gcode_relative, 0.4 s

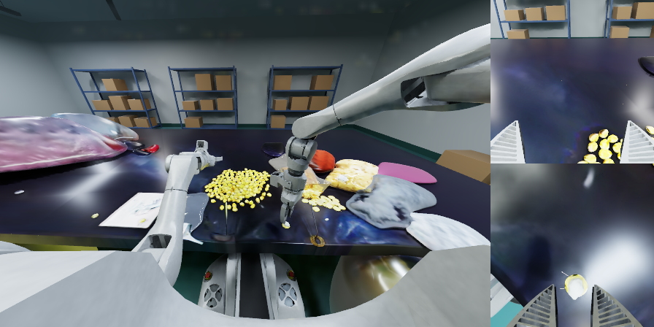R 184 -162 54, 0 0 -100, 72 -70 0, 41. L 521 230 189, 92 -1 -40, -1 -100 -1, 119. Base. Camera -244 24 566, 88 -1 -48, -1 -100 -1

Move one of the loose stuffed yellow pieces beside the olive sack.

T1 G91 G1 X34.8 Y36.4 Z4.9 A0.5 B-1.0 C0.1 S49.9
